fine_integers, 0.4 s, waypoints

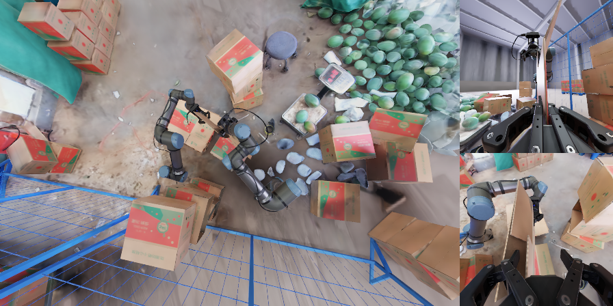R 431 -79 614, 27 53 -80, 88 -48 -1, 88. L 493 91 440, -47 -83 31, -87 49 0, 5. Camera 137 -322 1641, 12 16 -98, 23 -97 -13
43052,-7917,61379,-23285,-13805,-7564,8756,49251,9090,43988,6584,-11322,9064,506

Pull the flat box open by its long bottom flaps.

38872,-7371,60343,-23258,-13813,-7560,8716,49280,9097,43960,6585,-11325,9065,27
